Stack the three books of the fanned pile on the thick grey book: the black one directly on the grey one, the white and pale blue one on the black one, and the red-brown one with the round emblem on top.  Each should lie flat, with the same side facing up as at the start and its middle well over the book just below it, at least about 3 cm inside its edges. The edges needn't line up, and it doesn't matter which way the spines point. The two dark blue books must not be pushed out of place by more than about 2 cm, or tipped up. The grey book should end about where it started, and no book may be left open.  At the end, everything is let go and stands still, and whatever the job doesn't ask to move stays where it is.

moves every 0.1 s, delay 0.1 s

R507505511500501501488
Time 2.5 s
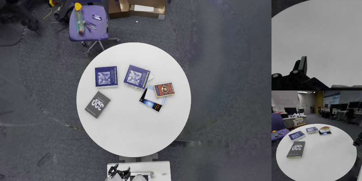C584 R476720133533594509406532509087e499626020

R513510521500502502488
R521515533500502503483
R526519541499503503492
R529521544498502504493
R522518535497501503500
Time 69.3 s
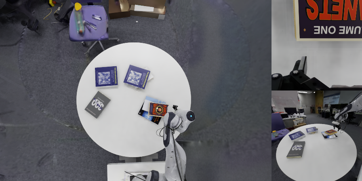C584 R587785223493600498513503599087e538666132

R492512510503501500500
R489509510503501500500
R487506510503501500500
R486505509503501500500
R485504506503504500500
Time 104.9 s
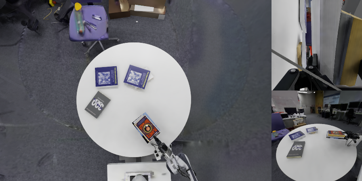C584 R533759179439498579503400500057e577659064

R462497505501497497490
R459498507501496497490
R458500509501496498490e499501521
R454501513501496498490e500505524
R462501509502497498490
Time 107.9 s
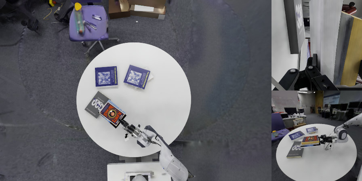C584 R456762214422501563501400503058e565679115

R458504512503496497490
R457504514503496497490
R464503511503497497490
R466503510502497497490
R471503509502497497490
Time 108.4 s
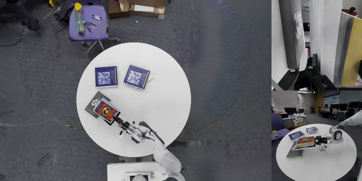C584 R444762219420501560501400503058e557682124

R475503508502497497490
R478502507502497498490
R480502505502497498490
R482502502501497498490
R483501501501497498490
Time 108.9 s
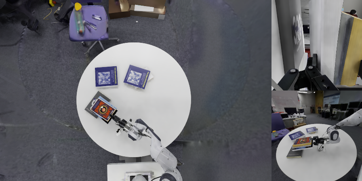C584 R437763223419501559500400502058e552685128

R483501500501497498490
R484501500501497498490
R484501500501497498490
R486501498501497498490
R488500497500497498490
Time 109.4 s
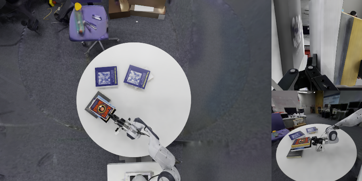C584 R434763225419501558500400502058e550686130

R491500496
R492500495
R493500495
R493500495
R493500495
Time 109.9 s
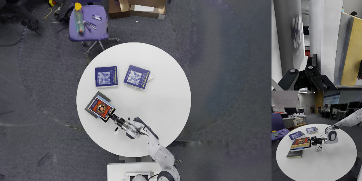C584 R433763226419502558499400502058e549686131

R494499495
R496500496
R499500497
hold
R502500499
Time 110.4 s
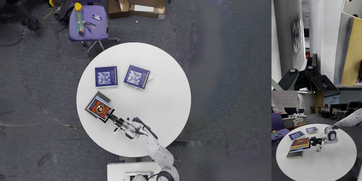C584 R431763225417503556498400502058e549686131

R502500499
R502500500
R502500500
R502499500
R502499500
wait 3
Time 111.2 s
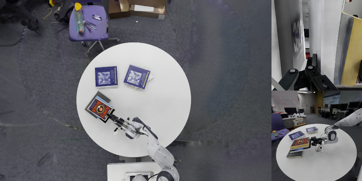C584 R431763225417503556498400502058e549686131

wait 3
R493500502
R487500507
R479502513500500499490
R471504519499500498490
R468509523498501497490
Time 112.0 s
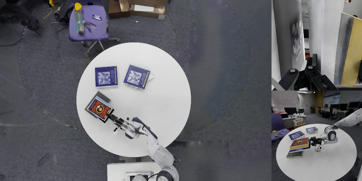C584 R429763225417502556498400501058e547687132

R468513525497501496490
R474517523497502496490
R481520521497502496490
R489521518497503497490
R495522515497503497490
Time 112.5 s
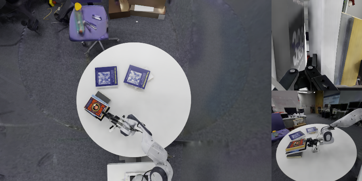C584 R419766230416505554495400502058e539689137

R499519512497503497490
R500515510498502497490
R499511508498502497490
R499511507498502497490
R497515508496502493529
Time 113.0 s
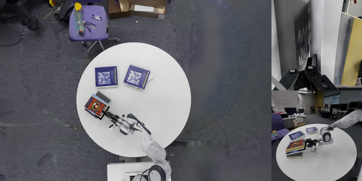C584 R419768231417506555495400504058e537691138

R495519509494502490529
R493523509492501486529
R492525507491500483523e468483511
R492526505491499482514
R493526504490499481505
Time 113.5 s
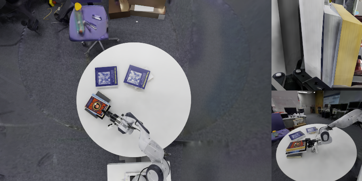C584 R417771234418514556490401510085e533691139

R495526503490499480500
R496527504489499480500
R504523500492499484500
R511519495494500487500
R519515491496500490500
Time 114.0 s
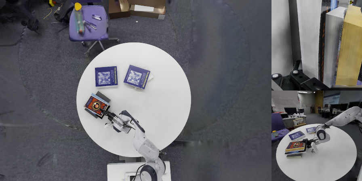C584 R413775235421530553476404518087e526687142

R526515487496500491500
R535514479497500491500
R542512472497500492500
R552498464497499492500
R559485458498499492500
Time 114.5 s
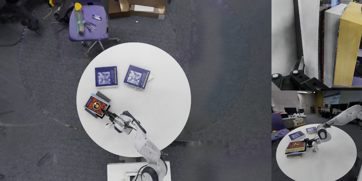C584 R419775234422532554476405520087e529684140

R559465456499498492500
R557453455499498492500
R542469460498498491500e523440468
R528492466497497491500e507455479
R515512472495498491500
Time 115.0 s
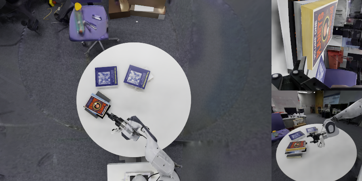C584 R435757226422530555476405518087e544671131

R507520479495498492500
R507521485496499493500
R509522489496500494500
R509518493497500494500
R507511496498500496500
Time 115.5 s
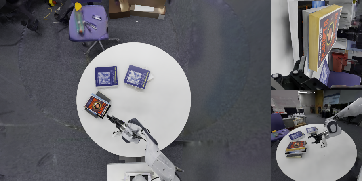C584 R436760221422534553472406520087e543665128

R503504499499500497500
hold
hold
hold
R500502499
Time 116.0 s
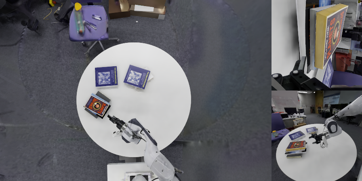C584 R437761220424537553469407521087e542663128

R500502499
hold
hold
hold
hold
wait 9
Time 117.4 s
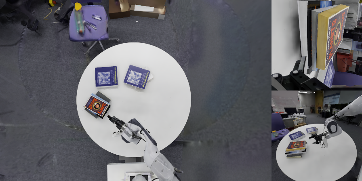C584 R437762220424538552469408522087e542663129

hold
hold
hold
hold
hold
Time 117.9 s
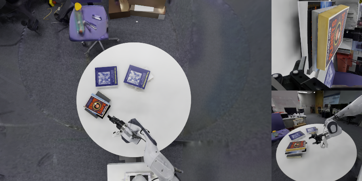C584 R437762220424538552469407522087e542663129

done
